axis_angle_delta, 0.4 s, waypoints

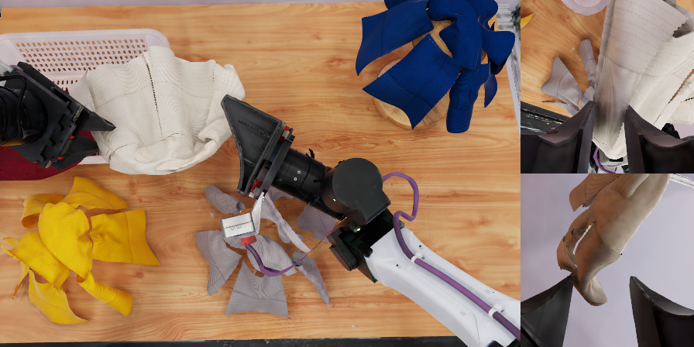R 387 36 307, 45 88 14, -35 3 94, 56. L 354 204 318, 40 -17 -90, 70 -57 42, 28. Camera 149 1 823, 28 0 -96, -2 -100 0

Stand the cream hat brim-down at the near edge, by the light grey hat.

right position: 0.0 0.0 0.0; rotation: -0.10 0.68 0.72 0.6; gripper: 1.5
left rotation: -0.91 0.28 0.30 0.6; gripper: 0.0
